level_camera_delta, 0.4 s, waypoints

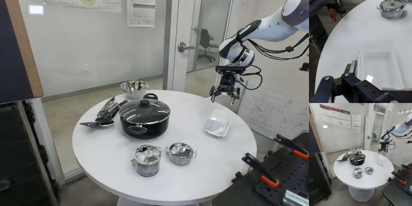R 349 388 788, -39 52 -76, -85 13 52, 82. Camera 518, 1 45 89, 100 -3 0

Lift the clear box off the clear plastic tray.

R511512516495497504499
